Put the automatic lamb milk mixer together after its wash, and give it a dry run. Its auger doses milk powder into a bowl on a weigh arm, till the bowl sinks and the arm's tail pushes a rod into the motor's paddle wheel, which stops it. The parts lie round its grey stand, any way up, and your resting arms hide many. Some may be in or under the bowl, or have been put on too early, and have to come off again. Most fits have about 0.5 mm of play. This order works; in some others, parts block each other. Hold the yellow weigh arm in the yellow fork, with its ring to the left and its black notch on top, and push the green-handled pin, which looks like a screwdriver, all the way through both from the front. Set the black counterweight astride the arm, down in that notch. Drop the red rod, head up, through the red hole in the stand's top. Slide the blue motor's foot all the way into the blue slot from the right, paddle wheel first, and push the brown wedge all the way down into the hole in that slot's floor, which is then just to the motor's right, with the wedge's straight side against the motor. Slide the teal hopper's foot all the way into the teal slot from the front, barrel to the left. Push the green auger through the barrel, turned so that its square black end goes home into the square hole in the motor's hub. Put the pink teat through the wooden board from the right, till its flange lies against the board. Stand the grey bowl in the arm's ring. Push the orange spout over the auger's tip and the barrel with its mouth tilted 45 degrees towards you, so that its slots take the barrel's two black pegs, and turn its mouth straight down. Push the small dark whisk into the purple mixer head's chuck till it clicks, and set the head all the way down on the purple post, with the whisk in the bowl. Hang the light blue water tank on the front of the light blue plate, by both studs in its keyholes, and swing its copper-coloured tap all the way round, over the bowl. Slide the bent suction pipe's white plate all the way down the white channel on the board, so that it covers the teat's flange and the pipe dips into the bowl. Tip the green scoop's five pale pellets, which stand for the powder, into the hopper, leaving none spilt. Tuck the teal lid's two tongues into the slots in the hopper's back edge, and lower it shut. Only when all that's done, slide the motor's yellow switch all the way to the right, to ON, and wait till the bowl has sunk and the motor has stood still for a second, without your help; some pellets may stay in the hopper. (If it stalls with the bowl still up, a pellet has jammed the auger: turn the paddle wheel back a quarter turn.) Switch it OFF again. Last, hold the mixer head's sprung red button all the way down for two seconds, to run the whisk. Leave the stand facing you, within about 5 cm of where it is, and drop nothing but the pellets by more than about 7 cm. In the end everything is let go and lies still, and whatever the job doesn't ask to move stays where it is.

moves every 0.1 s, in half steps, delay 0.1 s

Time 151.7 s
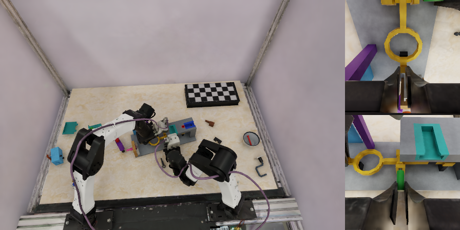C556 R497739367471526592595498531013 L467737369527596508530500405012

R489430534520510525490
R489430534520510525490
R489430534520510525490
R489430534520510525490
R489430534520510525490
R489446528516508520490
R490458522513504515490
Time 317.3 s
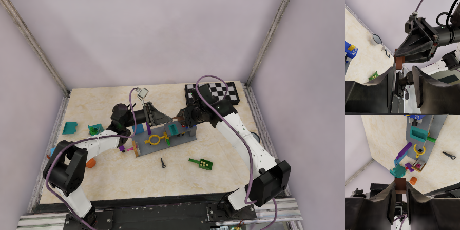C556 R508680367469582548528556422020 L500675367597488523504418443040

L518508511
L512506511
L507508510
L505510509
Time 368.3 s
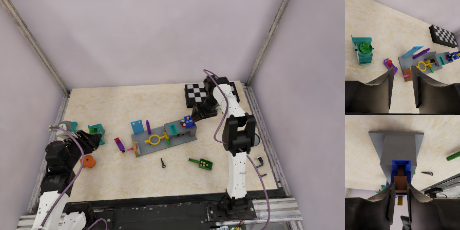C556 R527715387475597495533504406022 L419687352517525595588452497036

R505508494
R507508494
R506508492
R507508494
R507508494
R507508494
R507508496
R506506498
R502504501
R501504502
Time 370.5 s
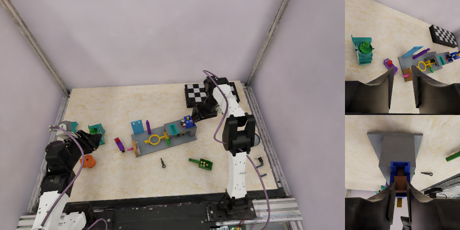C556 R528716386475597494533503406022 L419687352517525595588452497036

R500504500
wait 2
R498504501
R498506499
R498508499
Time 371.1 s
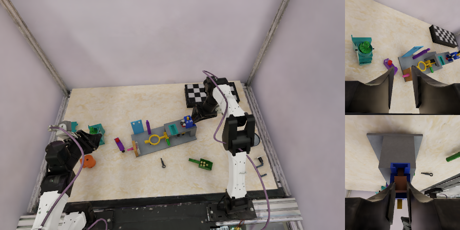C556 R528716386475597494533502406022 L419687352517525595588452497036

R498508499
R498510499
R498512499
R498510499
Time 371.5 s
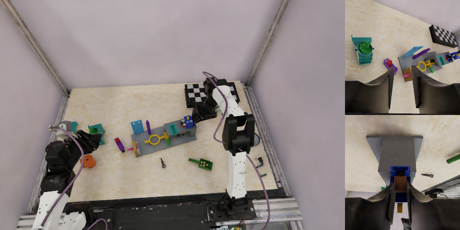C556 R528719387475597494532502405022 L419687352517525595588452497036

R496508499
R496510499
R496508499
R496508499
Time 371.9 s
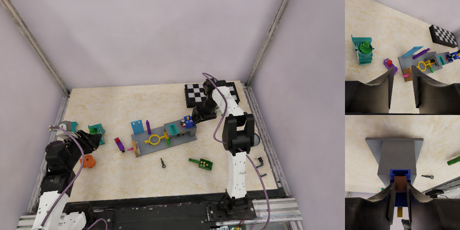C556 R528720387475597494532502405022 L419687352517525595588452497036

R500500500
hold
R500498500
R501496502
R501494504
R501494502
R501498502
R501502502
R501506504
R501510504
R501510502
R501510502
R501510502
R502510499
R502510499
R500510500
R500510500
R500510500
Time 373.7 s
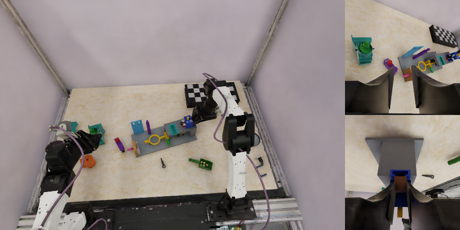C556 R528720387474596493532502405022 L419687352517525595588452497036

R500508500500500500490
R502506501
R502504501
R502502501
R502500501
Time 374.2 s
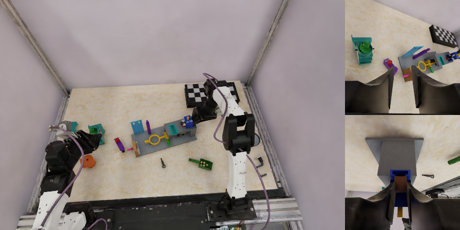C556 R528720387474596493532502405022 L419687352517525595588452497036

R502498501
R503498503
R503498503
R501498504
R502498506
R501498504
R502498506
R501498504
R501498504
R501498504
R502498506
R501496502502500499526
R500494500501500502526
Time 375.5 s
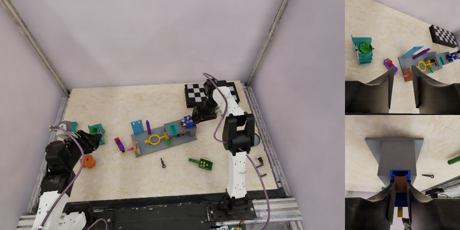C556 R528720387474596493532502405022 L419687352517525595588452497036

R499494498500500500524
R498490499
R496486501
R496482501
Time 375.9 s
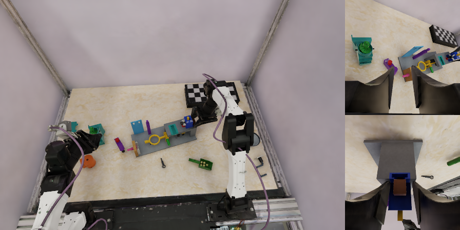C556 R528722387475596492532500405046 L419687352517525595588452497036

R496482501
R496482501
R498484501
R498486501
R499488498
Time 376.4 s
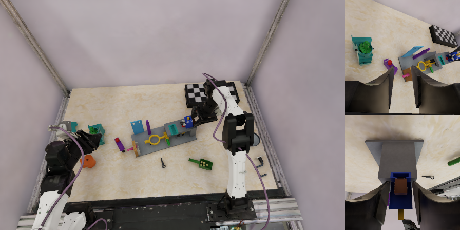C556 R528721387475596492532501405046 L419687352517525595588452497036

R499488498
R499490498
R499490498
R500490500
R500490500
R500490500
R498492501
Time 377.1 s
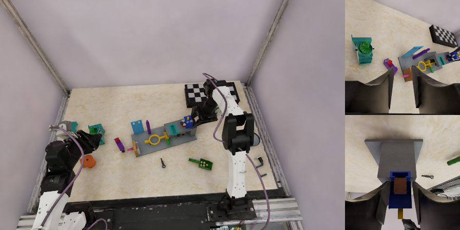C556 R528721387475596492532501405046 L419687352517525595588452497036

R500494500
hold
hold
hold
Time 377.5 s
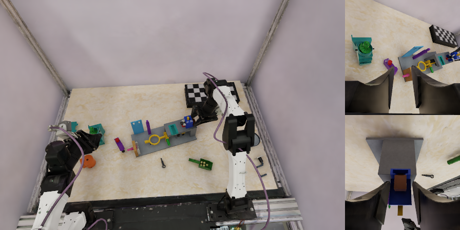C556 R528719387474596493532502405046 L419687352517525595588452497036

hold
R502504499
R506504500
R515500502
R520494505
R518494505
R521492506
R518498503
R519500501
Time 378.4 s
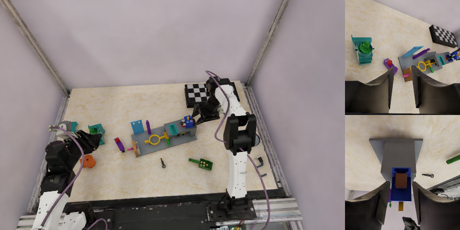C556 R530717388474596494531503405046 L419687352517525595588452497036

R520500503
R520502505
R520504505
R515512502
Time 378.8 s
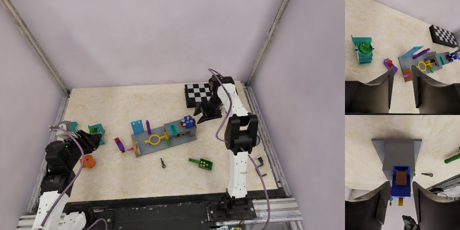C556 R533715388474596495531504405046 L419687352517525595588452497036

R510518499494498500500
R505524496494498500500
R503524497494498500500
R504524499494498500500
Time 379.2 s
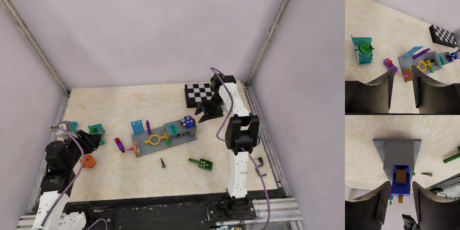C556 R534713389474596496531504405046 L419687352517525595588452497036

R504524499494498500500
R502524499494498500500
R502522499
R502518499
R500510500
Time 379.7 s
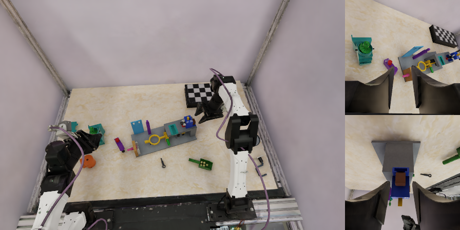C556 R534716389474596494532502405046 L419687352517525595588452497036

hold
R500496500
R500496500
R500496500
R500496500
R500496500
R498496501
R498496501
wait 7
L491502505501494510507
L484502511502486522507
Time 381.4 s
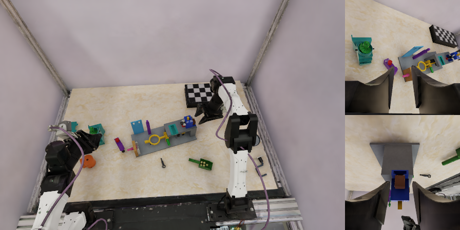C556 R534717388474596492532501405046 L419687352517525595588452497037

L475512514504478534505
L468518513504474543500
L456530515505470546500
L450544513504466549500
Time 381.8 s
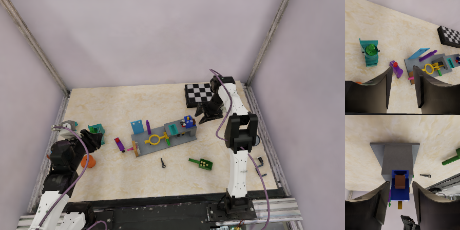C556 R534717388474596492532501405046 L418688354507525596593463503043

L448558515502466549500
L449560517504466549500
L450552523507468546500
L455540524510472541500
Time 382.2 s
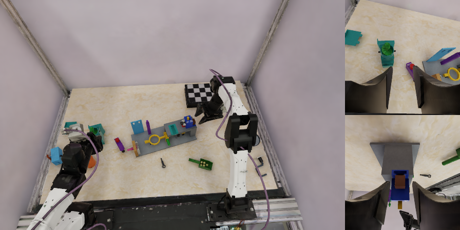C556 R534717388474596493532501405046 L413698356489527596597484516043

L463522523512476534500
L472502519514482525500
L479494514514486521500
L483492513513488517500
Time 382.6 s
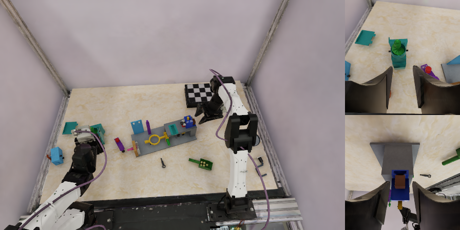C556 R534717388474596493532501405046 L409706359476524594597499525043

L487504512509490516500
L488512510505492515500
L490510507504492513500
L490508507504492513500
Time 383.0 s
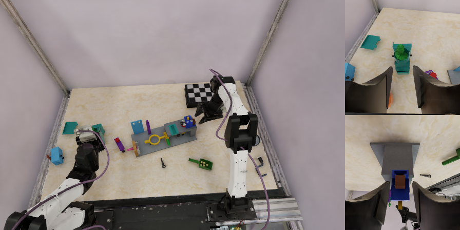C556 R534717388474596493532501405046 L407707361470520593595504529043

L492508507504494513500
L494508502503496510500
L495506497502498508500
L499500496
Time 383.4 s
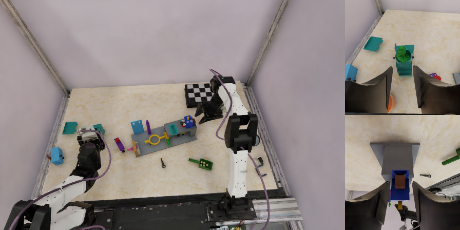C556 R534717388474596493532501405046 L406708363467518593594508532043

L499502496
L498506494
L500508494
L500508494
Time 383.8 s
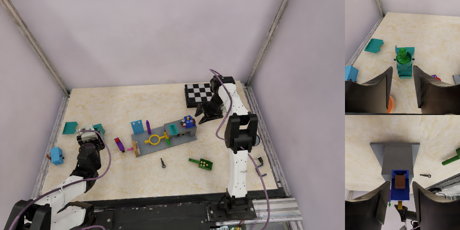C556 R534717388474596493532501405046 L406707363467516593594508532043

L501506496
hold
hold
hold
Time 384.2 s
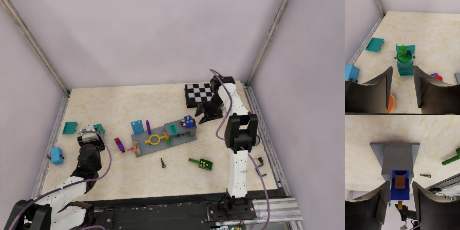C556 R534717388474596493532501405046 L406708362467516593594510532043

hold
L492502517
L484504532
L485502534
L485490540
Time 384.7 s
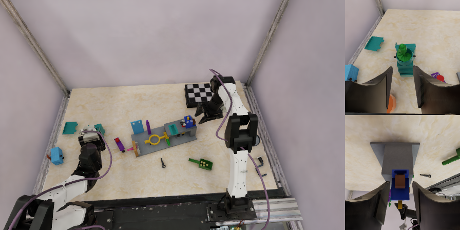C556 R534716388474596493532501405046 L405711363466519592594512532043

L490468545512504497500
L493462546514504498500
L491466542512504499500
L494468537512504499500
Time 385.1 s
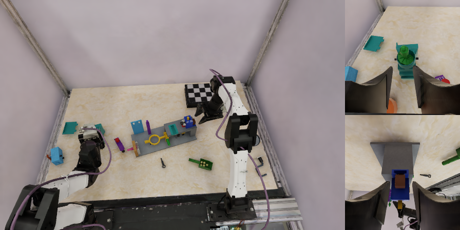C556 R534716388474596493532501405046 L404713367466520592594512532043

L492470538510504497500
L493468533512502497500
L493468533510502497500
L493470533510502497500
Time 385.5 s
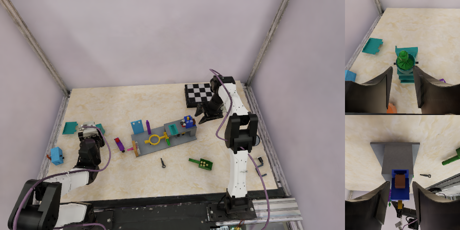C556 R534716388474596493532501405046 L403713369467519592594512531043

L494472531510502497500
L493472525510502497500
L495472520508502498500
L495470518508502500500
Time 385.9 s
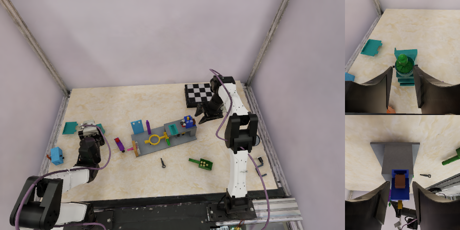C556 R534716388474596493532501405046 L403713371467519593594511531043

L495470518508500500500
L497472518508500498500
L496474516508500498500
L498484509
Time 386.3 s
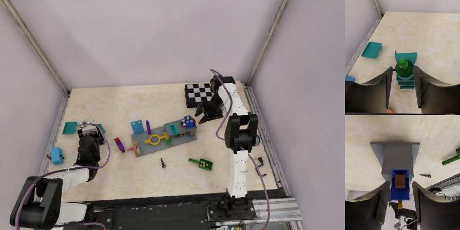C556 R534716388474596493532501405046 L402711372467517593594510531043

L499496502
hold
hold
L500500500500500500460
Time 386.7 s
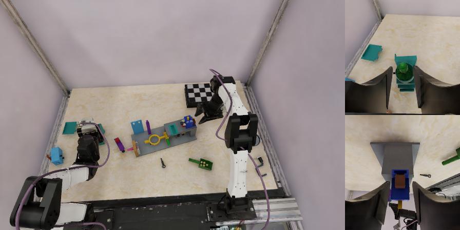C556 R534716388474596493532501405046 L402710373468516593595510531043

L500500500500500500460
L500500500500500500471
L500500500500500500485
L500500500500500500485
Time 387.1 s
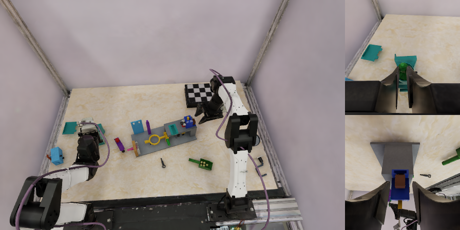C556 R534716388474596493532501405046 L402710373468516593595510531016

L500500500500500500485
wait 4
L500498500
L500496500
L500494500
L500492500
L500490500
L500488500
L499484498
L501482498
L501480498
L501484496
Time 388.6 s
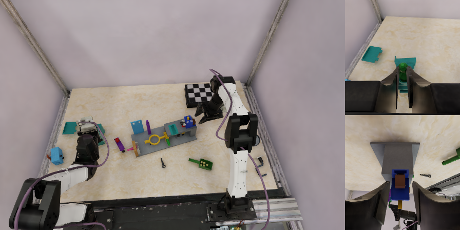C556 R534716388474596493532501405046 L402707374468515594595509531016

L501486496
L503484495
L503488495
L503488495
